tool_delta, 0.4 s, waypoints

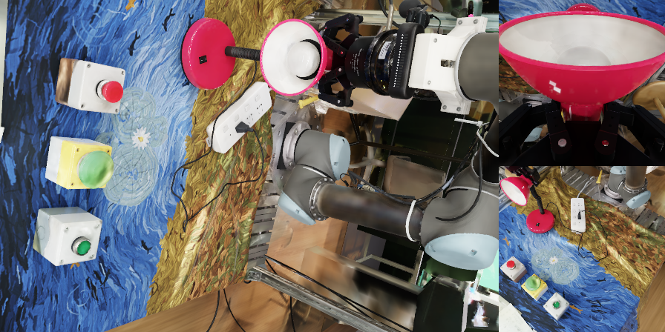R 652 366 -123, 35 93 -11, 16 6 99, 51. Camera 623, 73 56 -40, 61 -79 0

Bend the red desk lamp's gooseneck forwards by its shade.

R566426471507501519460
